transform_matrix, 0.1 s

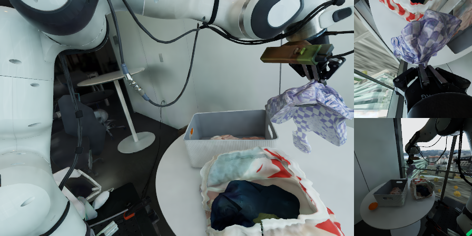R 765 -127 363, 42 -6 -91, 13 99 0, 12. Camera 188 -392 556, 36 85 -40, 87 -46 -20
matrix: -0.899 0.127 0.420 0.765 0.113 0.992 -0.058 -0.127 -0.424 -0.005 -0.906 0.363; gripper: 0.012

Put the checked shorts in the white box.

matrix: -0.894 0.205 0.398 0.745 0.187 0.979 -0.083 -0.085 -0.406 0.000 -0.914 0.364; gripper: 0.000
